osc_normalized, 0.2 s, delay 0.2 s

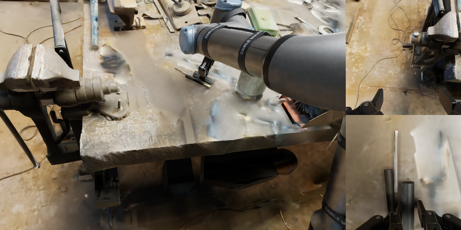R 676 -417 21, 0 0 -100, 68 -73 0, 28. L 375 366 369, 46 -3 -89, 1 -100 3, 87. Camera 76 0 699, 52 -28 -81, -29 -95 14

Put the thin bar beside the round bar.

[0.000, 0.000, 0.000, 0.000, 0.000, 0.000, 0.37, 0.000, 0.000, 0.000, 0.000, 0.000, 0.000, -1.00]
